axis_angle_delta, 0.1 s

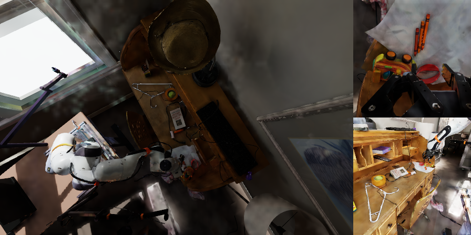R 505 -591 110, 16 -30 -94, 90 43 1, 45. Camera 595 -426 1302, 10 12 -99, 74 -67 0

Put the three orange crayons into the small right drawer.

position: -0.9 0.6 -1.9; rotation: 0.68 0.39 -0.62 7.6; gripper: 4.5
